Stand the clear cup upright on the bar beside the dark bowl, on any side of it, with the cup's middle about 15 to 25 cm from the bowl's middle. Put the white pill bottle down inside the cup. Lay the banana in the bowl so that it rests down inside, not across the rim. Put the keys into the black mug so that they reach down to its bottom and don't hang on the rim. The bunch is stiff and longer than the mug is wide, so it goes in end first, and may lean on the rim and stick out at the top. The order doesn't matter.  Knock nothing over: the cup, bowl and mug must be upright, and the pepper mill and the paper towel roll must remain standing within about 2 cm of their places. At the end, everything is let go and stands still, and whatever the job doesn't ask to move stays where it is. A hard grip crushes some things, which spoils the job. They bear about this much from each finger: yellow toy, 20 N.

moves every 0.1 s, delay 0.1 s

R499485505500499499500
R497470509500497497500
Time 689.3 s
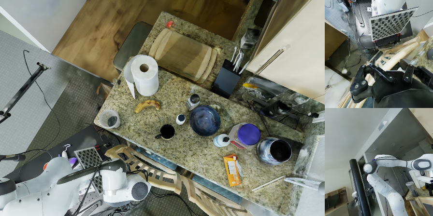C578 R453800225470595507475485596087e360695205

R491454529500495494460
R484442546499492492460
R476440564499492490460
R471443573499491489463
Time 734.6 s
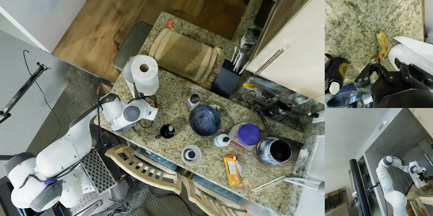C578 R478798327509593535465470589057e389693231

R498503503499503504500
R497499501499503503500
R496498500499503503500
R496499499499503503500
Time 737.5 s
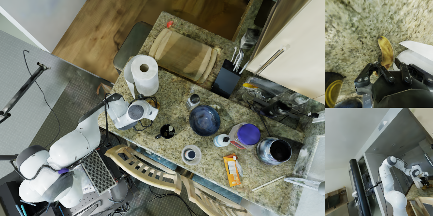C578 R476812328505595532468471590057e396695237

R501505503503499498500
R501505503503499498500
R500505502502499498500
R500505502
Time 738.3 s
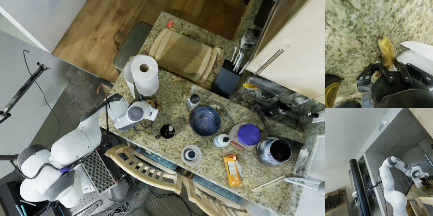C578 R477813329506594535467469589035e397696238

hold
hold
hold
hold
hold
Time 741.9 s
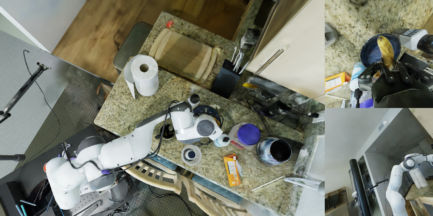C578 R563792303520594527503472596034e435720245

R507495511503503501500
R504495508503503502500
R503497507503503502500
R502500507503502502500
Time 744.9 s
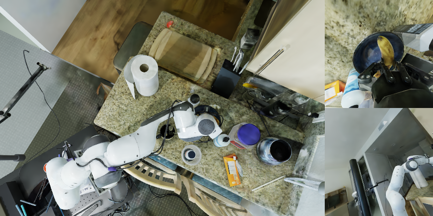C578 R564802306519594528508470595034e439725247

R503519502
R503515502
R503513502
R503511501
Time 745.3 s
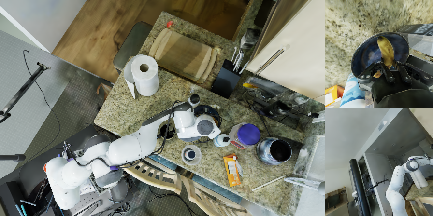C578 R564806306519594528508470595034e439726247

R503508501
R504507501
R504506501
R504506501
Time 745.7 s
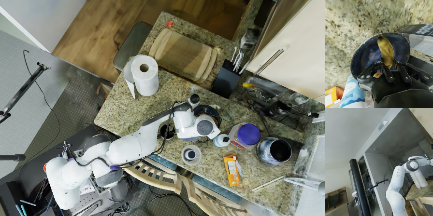C578 R564807306519594529507469595034e439726247

R503505500
R503504500500499500516
R502503500499499500516
R501501500499500500514
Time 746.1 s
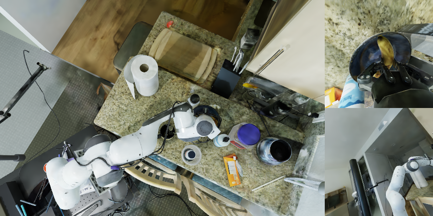C578 R564808306520594529506469595046e440727247

R502500500
R501499500
R501498500
hold
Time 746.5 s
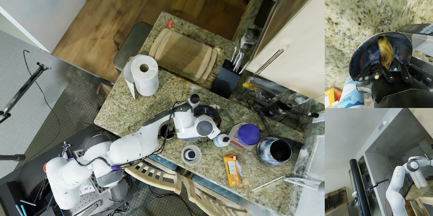C578 R564809306520594529506469595050e440727247

hold
hold
hold
hold
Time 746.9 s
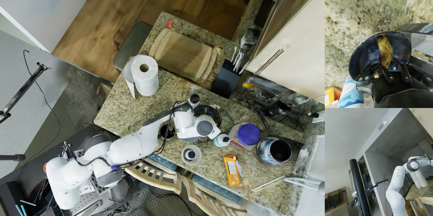C578 R565808306520593529506469595050e440727247

hold
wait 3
R499482500
R499464500
R500444499
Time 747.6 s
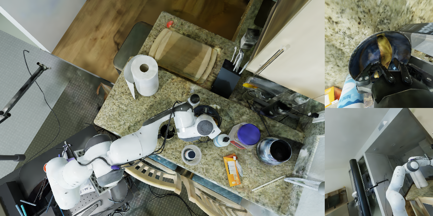C578 R565806307520594529505470595050e440727247

R499430498
R497435498
R496446498
R497469498
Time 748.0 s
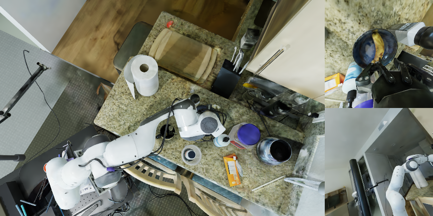C578 R565787307520594529505469595050e439725247

R498487497
R499498497
R499501497
R499501498
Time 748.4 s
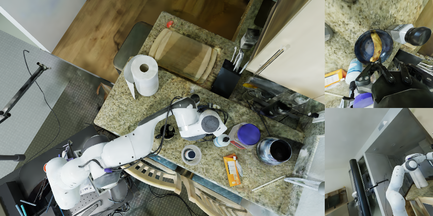C578 R565783307520594529505470595050e438725246

R499501498
R499501498
hold
hold
hold
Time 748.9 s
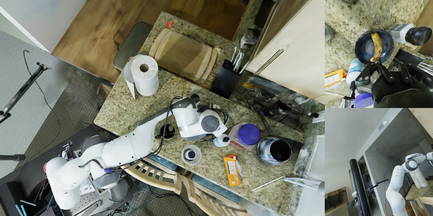C578 R565783306520594528506470595050e438725246

hold
hold
hold
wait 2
R499498501
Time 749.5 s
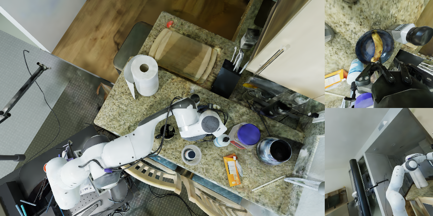C578 R565784306520594528506470595050e438725246

R499498501
hold
hold
hold
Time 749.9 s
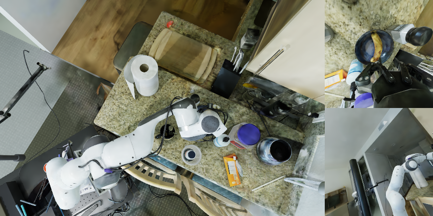C578 R565784307519594528506470595050e438725246

done
